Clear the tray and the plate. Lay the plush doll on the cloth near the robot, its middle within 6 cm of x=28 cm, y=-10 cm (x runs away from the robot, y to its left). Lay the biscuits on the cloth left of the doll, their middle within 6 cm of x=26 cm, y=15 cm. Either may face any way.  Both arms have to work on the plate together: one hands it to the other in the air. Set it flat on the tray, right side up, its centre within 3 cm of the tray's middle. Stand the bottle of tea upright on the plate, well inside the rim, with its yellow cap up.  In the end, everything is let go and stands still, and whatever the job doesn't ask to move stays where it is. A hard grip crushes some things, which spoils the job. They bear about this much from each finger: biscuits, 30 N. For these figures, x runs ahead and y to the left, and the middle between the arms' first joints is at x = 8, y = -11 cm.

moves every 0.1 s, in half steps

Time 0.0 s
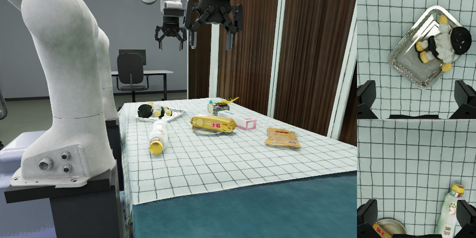C515 R521500393497600499403497477085e408412367 L493497516499600501403499478085e378413489

L498508500500490502500
L496516499500480502500
L496526499503472504500
L498530498503466504500
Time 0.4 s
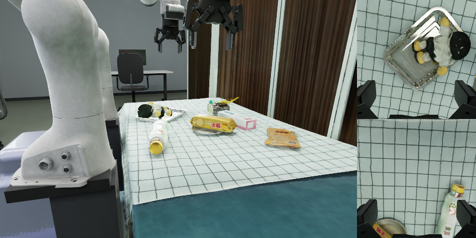C515 R521500393497600499403497477085e408412367 L491500516496600502408497462085e379412488

L496532499503462504500
L496530499503462504500
L494530499503464504500
L495530497503464504500
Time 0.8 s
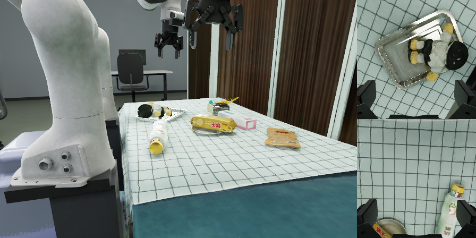C515 R521500393497600499403497477085e408412367 L490505516493600502420496440085e382412485

L496532499503464504500
L496532499503464504500
L496532499501462504500
L496532499501462504500
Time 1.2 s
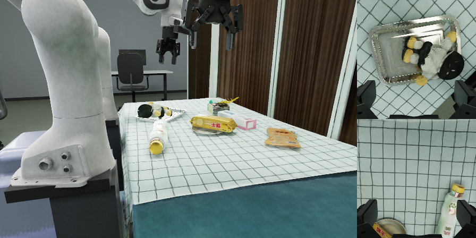C515 R521500393497600499403497477085e408412367 L488513516489599501443495418085e386410483

L495532497503464504500
L497530496503464504500
L495530497503464504500
L496532499503464504500
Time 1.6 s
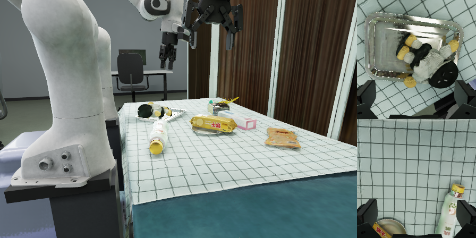C515 R521500393497600499403497477085e408412367 L487519515487599500468495405085e390409482

L496532499503462504500
L495532497503462504500
L496530499503464504500
L496532499503464504500
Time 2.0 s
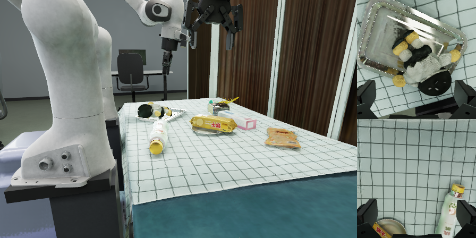C515 R521500393497600499403497477085e408412367 L486524515484599498492497400085e394408481

L496532499501464504500
L496530499501466504500
L500518498502478502500
L500516498502484502500
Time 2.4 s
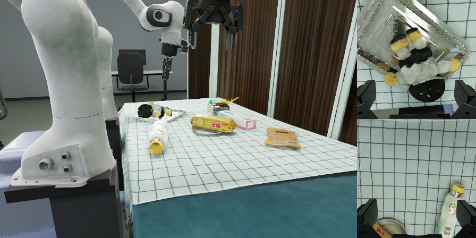C515 R521500393497600499403497477085e408412367 L485530515483598495515498401085e399407481

L498514498500482502500
L496518501500480502500
L500516500500482502500
L499514496502484502500
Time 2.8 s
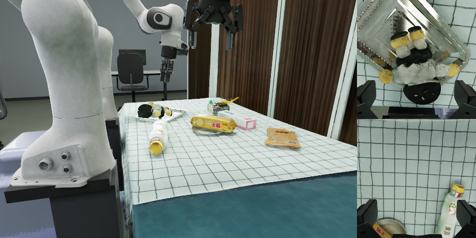C515 R521500393497600499403497477085e408412367 L484533515482598493530499405085e401407482

L500516498500484502500
L498514498500486500500
L500508500500494500500
hold
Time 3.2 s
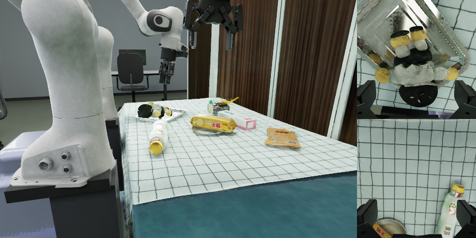C515 R521500393497600499403497477085e408412367 L483535515482598492537500407085e402407482

hold
hold
hold
L496524501
L492548500
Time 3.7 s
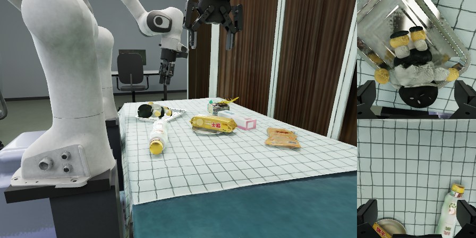C515 R521500393497600499403497477085e408412367 L483537514482598493537500407085e404406483

L489570498
L491572498
L493558497
L491558498
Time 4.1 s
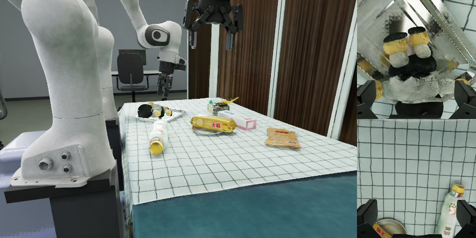C515 R521500393497600499403497477085e408412367 L481551514482598492537500407085e415405489

L491556498
L494542499
L496534499
L496526501
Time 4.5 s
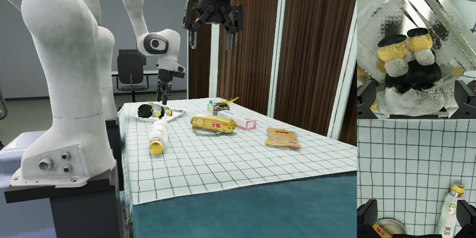C515 R521500393497600499403497477085e408412367 L480558514482598492537500407085e422405494

L493532497
L496528499
L500516500
L500512498
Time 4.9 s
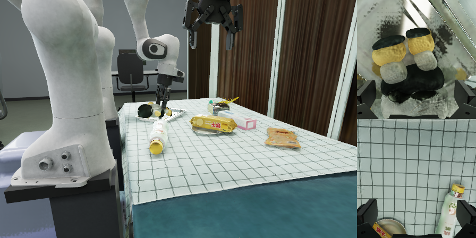C515 R521500393497600499403497477085e408412367 L478563513482598493537500407085e428406499

L498514498
L498516498
L498518500
L498516500
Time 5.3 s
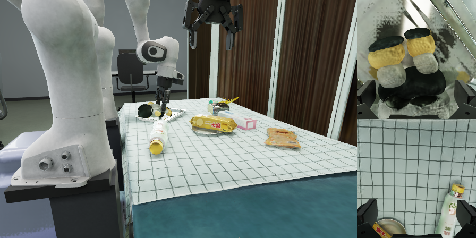C515 R521500393497600499403497477085e408412367 L478566513482598493537500407085e431407501

L498510500
L500504500
hold
hold
hold
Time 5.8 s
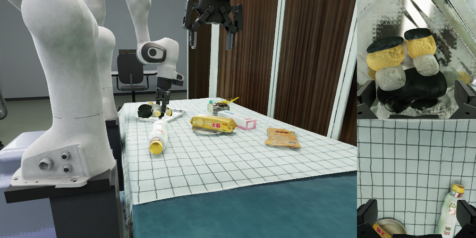C515 R521500393497600499403497477085e408412367 L478567513482598493537500407085e432407502

L500500500500502500460
L500500500500502500460
L500500500500500500460
L498500500500500500460
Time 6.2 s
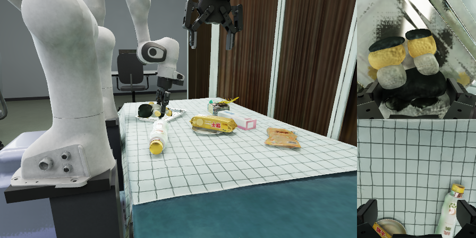C515 R521500393497600499403497477085e408412367 L478567513482598493536500407067e432407502

L496504499500500500460
L496504499500500500460
L496504499500500500460
L496502499
L496502499
L496502499
L496502499
L496482499
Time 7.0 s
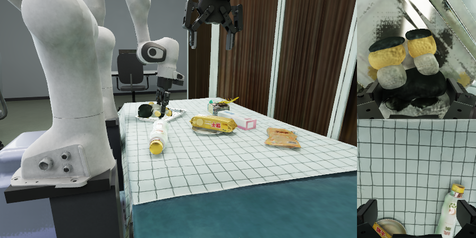C515 R521500393497600499403497477085e408412367 L478567513482598493536500407066e432407502

L496462499
L502438473500512502490
L509434447500524502490
L511462426498528500490
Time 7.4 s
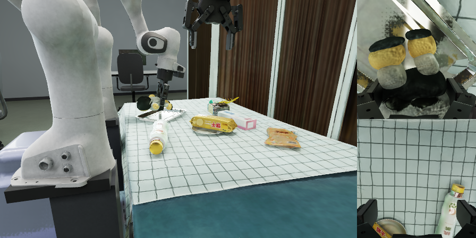C515 R521500393497600499403497477085e408412367 L479556506481598496525501403066e419405491

L512490430498528498490
L507508447498522500490
L505504446500522500490
L503500436500526500490
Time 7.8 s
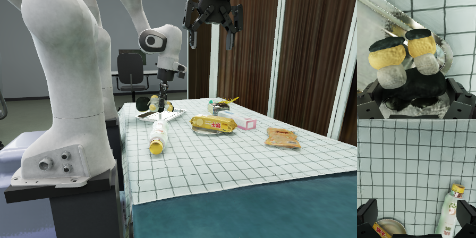C515 R521500393497600499403497477085e408412367 L480556494480598499506500400066e417405488

L499500437500522500490
L495498438498520500490
L491498438498524500490
L490498435500524500490
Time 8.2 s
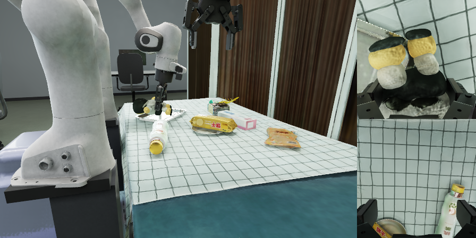C515 R521500393497600499403497477085e408412367 L479556481480598502488500401066e416405486

L488498435500522500490
L489498445500520500490
L489498449498518500460
L491498457498514500460
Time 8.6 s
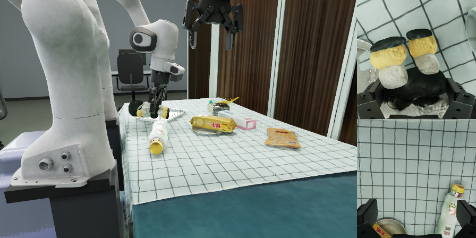C515 R521500393497600499403497477085e408412367 L476556470481598505474500403064e414406484

L495498475498508500460
L494498479500506500460
L495498478500508500490
L495498477500508500490
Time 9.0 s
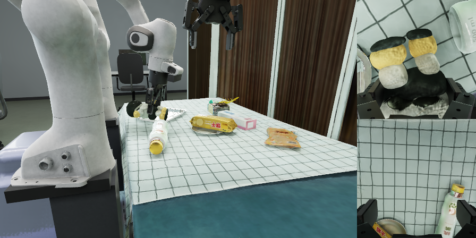C515 R521500393497600499403497477085e408412367 L475556466482598506468500405064e413406484

L496498480500506502490
L495500485
L496498482500504500490
L497498484500506500490
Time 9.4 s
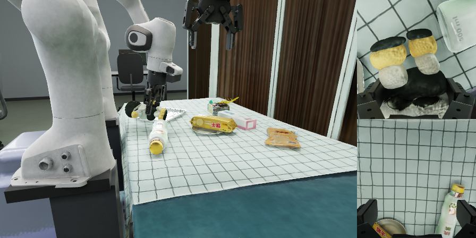C515 R521500393497600499403497477085e408412367 L474556462482598507465500406064e414406484

L497498486
L501498494
hold
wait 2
L502514498
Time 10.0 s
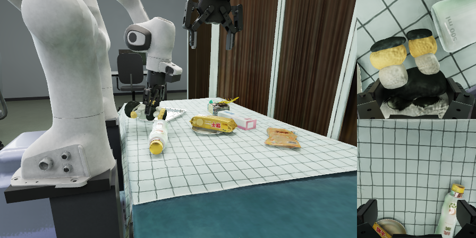C515 R521500393497600499403497477085e408412367 L474556461482598507464500407064e415406484

L502528500
L504536499
L504530501
L504520499
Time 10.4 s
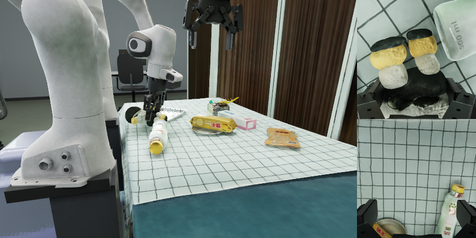C515 R521500393497600499403497477085e408412367 L474562461481598507464500407064e424406485

L502516500
L502514500
L502514500
L502514500
